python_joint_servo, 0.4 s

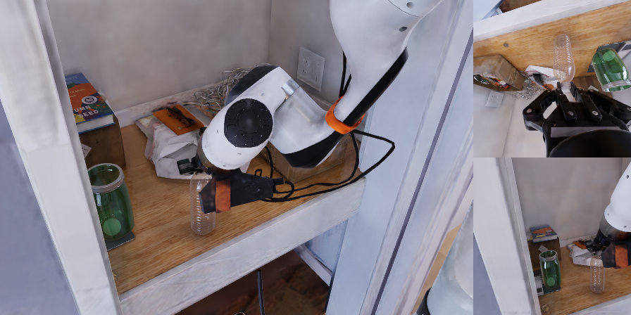R joints 15 0 1 -144 -96 158 121, 523 140 195, 65 -18 -74, 26 96 0, 28. Camera -81 509 756, 64 -48 -60, -60 -80 0
arm.servo_j([0.269, 0.000, 0.018, -2.517, -1.674, 2.763, 2.117])
arm.gripper.move(0.028)

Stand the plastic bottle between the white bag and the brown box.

arm.servo_j([0.268, -0.049, 0.016, -2.524, -1.543, 2.769, 1.972])
arm.gripper.move(0.000)
